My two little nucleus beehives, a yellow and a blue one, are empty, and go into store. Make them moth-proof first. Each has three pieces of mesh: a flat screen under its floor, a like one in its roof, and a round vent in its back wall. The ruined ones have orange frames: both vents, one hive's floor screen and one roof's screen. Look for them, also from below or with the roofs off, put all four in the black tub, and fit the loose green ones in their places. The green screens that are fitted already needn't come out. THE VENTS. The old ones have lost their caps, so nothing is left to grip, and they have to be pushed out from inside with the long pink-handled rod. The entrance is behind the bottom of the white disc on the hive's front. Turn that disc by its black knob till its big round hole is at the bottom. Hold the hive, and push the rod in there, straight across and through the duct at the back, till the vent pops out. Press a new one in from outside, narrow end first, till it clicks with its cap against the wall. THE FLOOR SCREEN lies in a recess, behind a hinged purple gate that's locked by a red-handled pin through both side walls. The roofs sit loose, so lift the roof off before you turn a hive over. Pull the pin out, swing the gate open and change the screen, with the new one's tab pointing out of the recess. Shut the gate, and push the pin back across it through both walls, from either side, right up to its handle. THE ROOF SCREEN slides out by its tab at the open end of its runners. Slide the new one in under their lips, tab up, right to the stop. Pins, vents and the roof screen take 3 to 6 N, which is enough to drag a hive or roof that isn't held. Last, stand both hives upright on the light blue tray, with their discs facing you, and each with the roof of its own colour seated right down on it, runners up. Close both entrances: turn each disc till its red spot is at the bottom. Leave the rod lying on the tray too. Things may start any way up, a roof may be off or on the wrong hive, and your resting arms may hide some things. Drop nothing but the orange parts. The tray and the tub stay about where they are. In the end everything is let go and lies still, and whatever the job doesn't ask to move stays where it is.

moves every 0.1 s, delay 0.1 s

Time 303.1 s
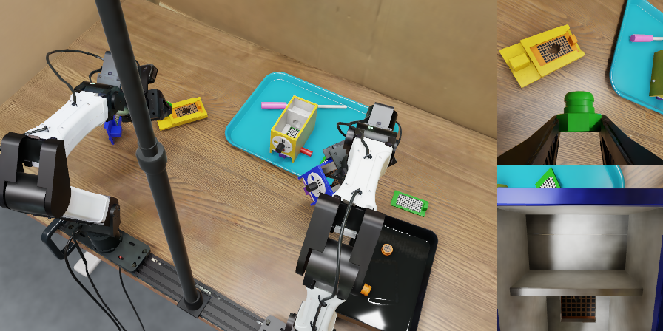C557 R546733394486591539546540421070 L447730437547574548588459478031

R478492502510481499490 L508470464508519486490
R477491504512480498490 L511461472511520487490
R476491505513478498490 L512453478514520487490
R478492502511481499490 L512456486513517489490
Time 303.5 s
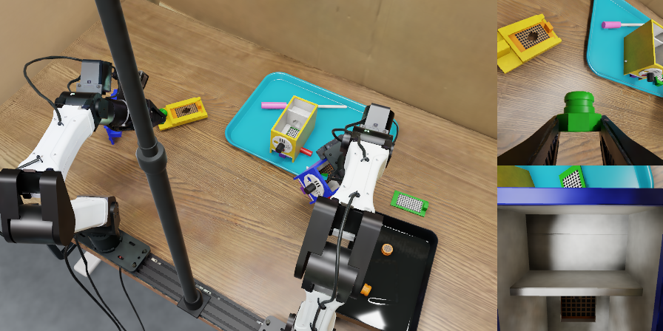C557 R543732397483588545560546434070 L446724427560567543580450466031

R476492502512480498490 L517459495513515491490
R474491504513478497490 L521468499509514492490
R472489506515476496490 L517473505508510494490
R471488507516475496490 L513473512509506495490
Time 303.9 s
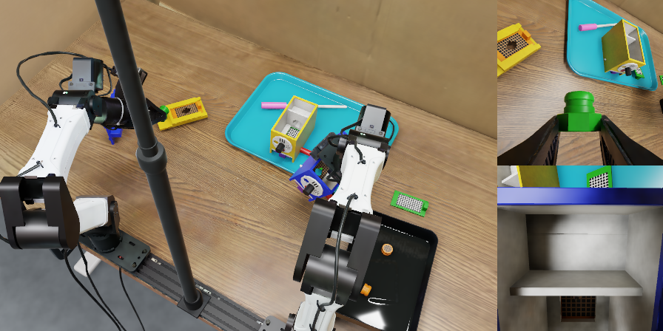C557 R540731399479584550570549448070 L448719426567561542574449457031

R471489506517475496490 L511474510508505496490
R470489505517474496490 L510477504506505496490
R469494505515474496490 L509479501505505496490
R469499505514474496490 L509480500505505496490
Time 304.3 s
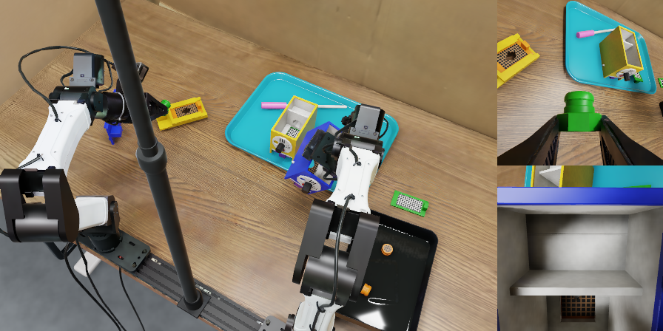C557 R535729404472577557583549475070 L449718429568560543573449454031

R469498506515474496490 L509480500505504497490
R469499505515475496490 L509480500505504497490
R469500505515475495490 L508484500504504497490
R468501505515475495490 L505489499502502498490
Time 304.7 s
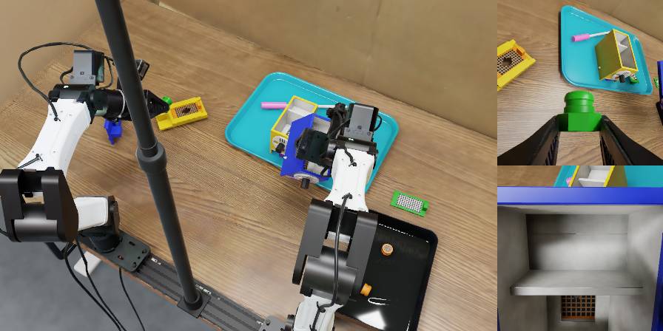C557 R530727409465569563590544502070 L450714429570557543571450451031

R468502504514475495490 L503494499
R468502504514476495490 L501497499
R468502504515476495490
R469501504516476495490
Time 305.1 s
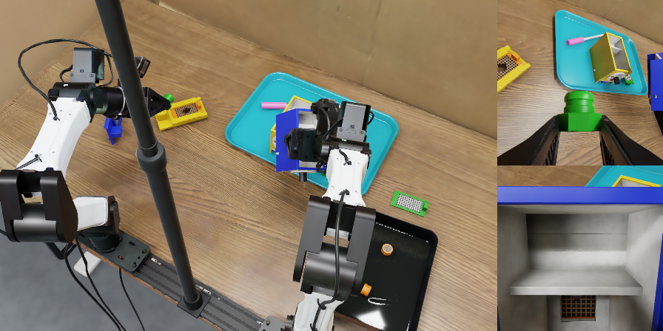C557 R525725413459563566591534524070 L451713429571556542570449449031

R469502503516476495490
R468502502516477494490
R467502502516477494490
R467501502516477494490
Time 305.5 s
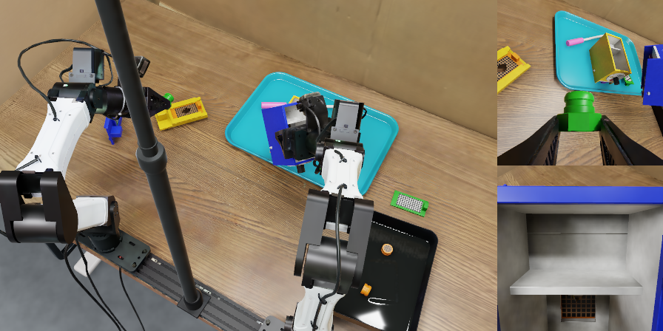C557 R519724418450553569586517549070 L451712429571556543570449449031

R469501502516477494490
R469500502517478494490
R469497503518478493490
R468496504519478493490
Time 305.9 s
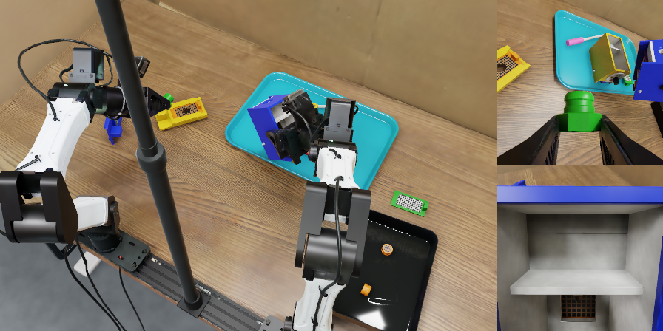C557 R514724422444547568578502563070 L451712429571556542570449449031

R468495504520478493490
R468493506521479493490
R469490507521479493490
R468488507522480493490
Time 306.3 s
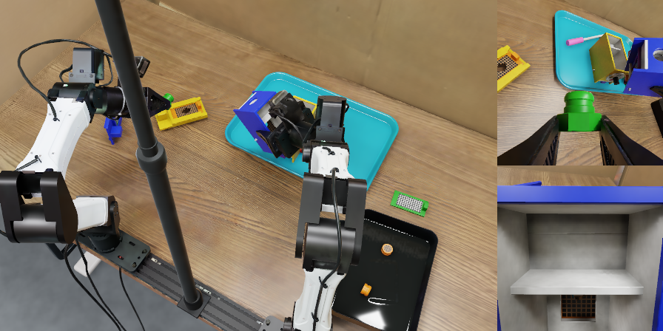C557 R507725426436540565564480575070 L451712429571556542570449449031

R469485509523480493490
R469483509524480493490
R469483510524480493490
R468484509524481493490
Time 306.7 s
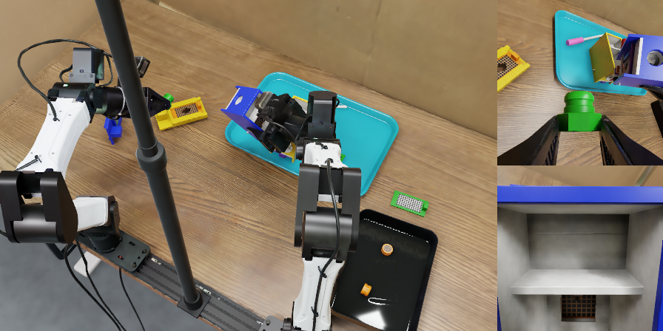C557 R502723430430533563551461577070 L451712429571556542570449449031

R467485508524481493490
R467486508524481494490
R468486508524482494490
R468486508524482493490
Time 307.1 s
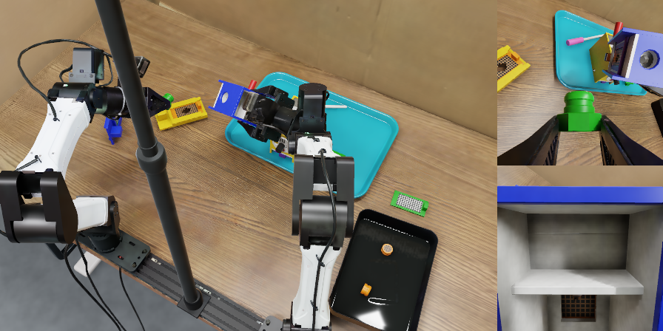C557 R494721436422524558534438571070 L451713429571556543570449450031

R468486508525483493490
R467485509526483493490
R467486508526483494490
R467487508526484494490
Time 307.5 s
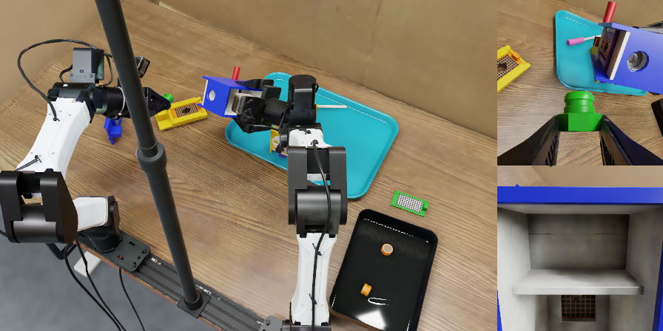C557 R486719441417517553520420557070 L451713429571556543570449450031

R467487507526484494490
R467488508525485494490
R466487508526485494490
R466487508527485494490
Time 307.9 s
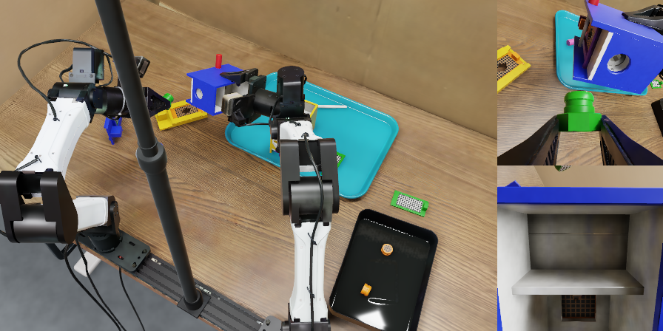C557 R479718446412512546509409541070 L451713429571556543570449450031

R467488508527486495490
R469488506525487496490
R474491503519489497490
R482487502516492497490
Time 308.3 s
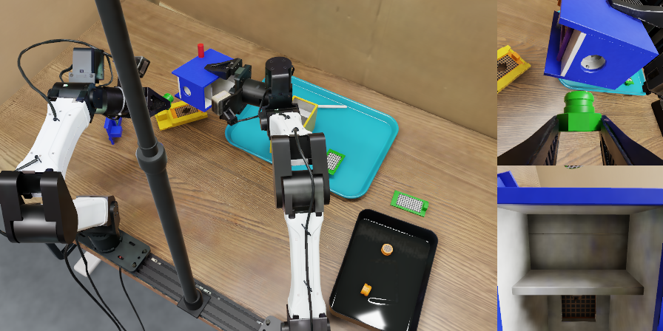C557 R471716452408506538500401516070 L451713429571556543570449450031

R488484502514494498490
R491483502512495499490
R492485501509495499490
R492489500507496499490
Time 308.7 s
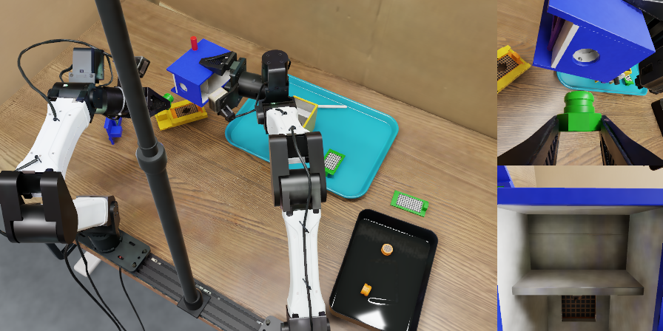C557 R469712454407503536498400505070 L451713429571556543570449450031

R493490501507496499490
R493490501507496499490
R494492500505496500490
R493494497505496500490
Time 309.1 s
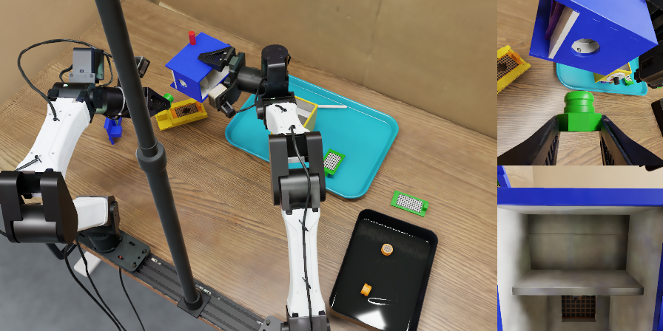C557 R469710455406502535497400499070 L451713429571556543570449450031

R493496496505496499490
R494496496505497499490
R494495496504497500490
R494495496503497500490
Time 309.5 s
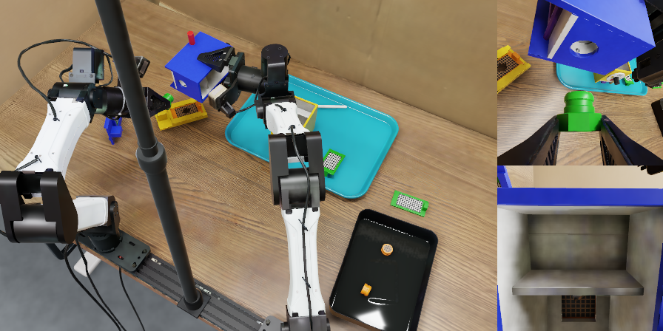C557 R469710455406502534496400496070 L451713429571556543570449450031

R494495496502497500490
R494495496502497500490
R494495497
R495497497
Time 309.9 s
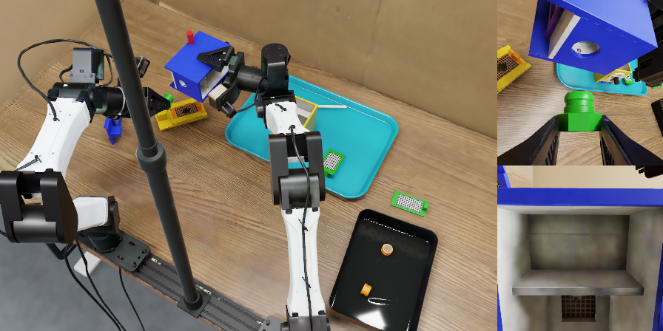C557 R468709455406502533496400494070 L451713429571556543570449450031

R496499498
R497500499
hold
hold
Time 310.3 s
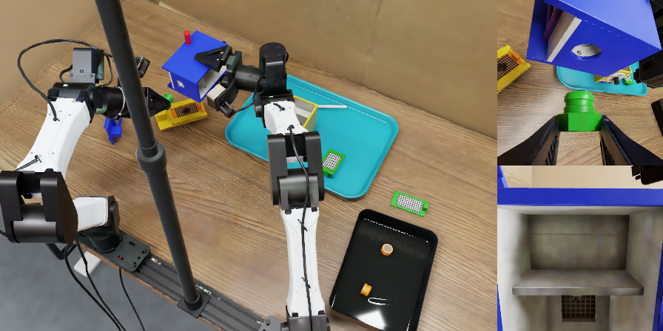C557 R467708454405501531496400494070 L451713429571556543570449450031

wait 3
L501499501
L502499502
L503497503501500500490
L505497505
L505496506501499500490
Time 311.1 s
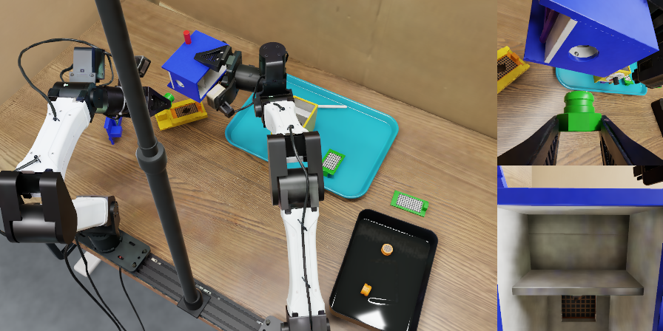C557 R467708454405501531496400494070 L451712429571556543570450449031

L505496507
L504498506500498501490
L503500506
L501501505
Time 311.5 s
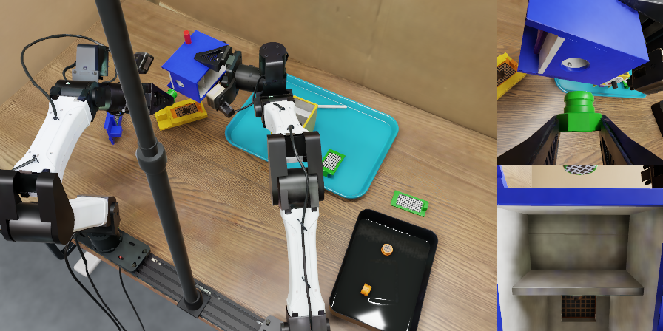C557 R467709454405501531496400494070 L453710430571555544570451448031

L500501504
L500501504
L501501503
L501502503
